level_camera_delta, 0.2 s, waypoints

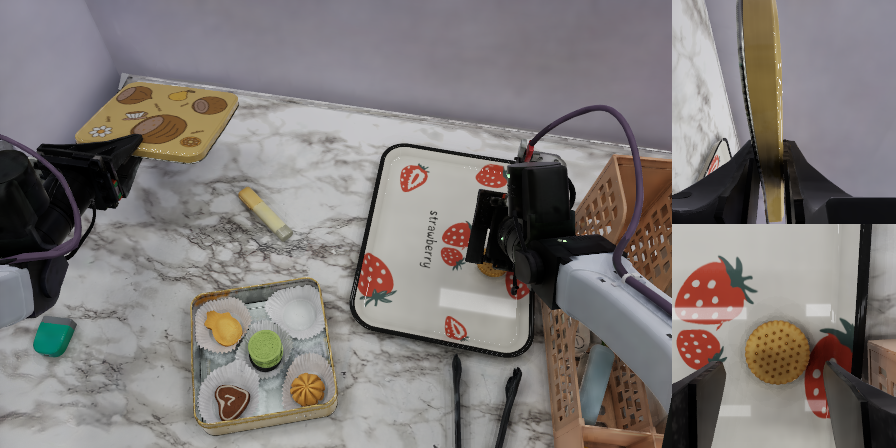R 243 690 399, 11 73 67, 98 2 -18, 64. L -278 562 483, 17 20 96, 2 -98 20, 12. Camera 752, 0 84 54, 100 0 0

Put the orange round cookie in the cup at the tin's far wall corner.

R500507501499500500500 L500500500500500500488
